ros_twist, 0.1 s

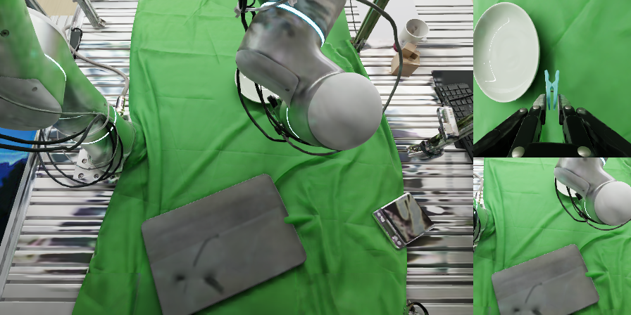R 473 82 74, -5 52 -85, 54 -70 -46, 12. Camera 363 -315 726, -1 37 -93, 100 1 -1

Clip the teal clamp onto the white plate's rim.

twist: {linear: {x: -0.062, y: 0.035, z: 0.024}, angular: {x: -0.01, y: 0.62, z: -0.28}}
gripper: {position: 0.000}
